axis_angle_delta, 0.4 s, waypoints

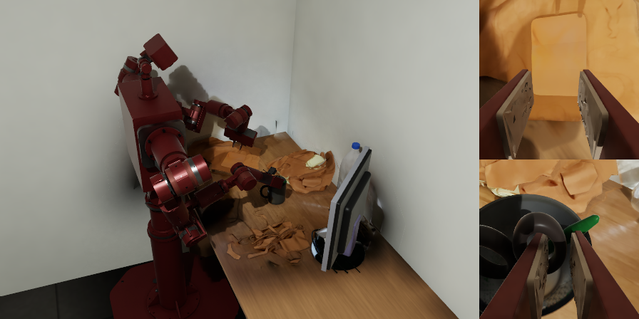R 491 -64 113, 75 24 -61, 42 -90 16, 12. L 428 239 136, 5 46 -89, 73 -62 -28, 28. Camera -256 -1452 1305, 31 76 -56, 93 -38 0

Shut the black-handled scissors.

right position: -2.7 -0.9 3.3; rotation: -0.42 0.89 -0.15 2.4; gripper: 2.6
left position: 0.2 -0.1 0.2; rotation: -0.92 -0.26 -0.28 0.3; gripper: 2.8
